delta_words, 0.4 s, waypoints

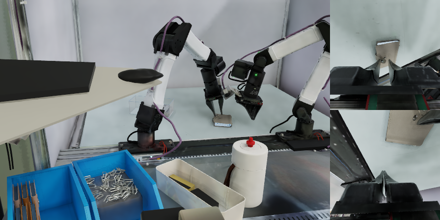R 358 477 1222, -20 98 9, 1 -9 100, 0. L 233 488 1305, 31 94 14, 94 -29 -16, 23. Camera 534, 0 35 94, 100 0 0

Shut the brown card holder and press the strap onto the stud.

R left 29 up 8 near 1 tipaway 7 ccw 20 tipright 5 L down 8 near 1 tipaway 0 close 1
